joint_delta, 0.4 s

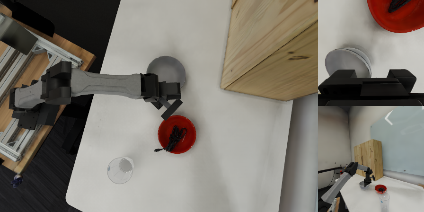R joints 15 144 120 -60 -9 46, 444 181 86, 6 17 -98, -50 -84 -18, 28. Camera 527 -3 916, -4 14 -99, 97 23 0

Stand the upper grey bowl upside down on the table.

R500509503512497496499
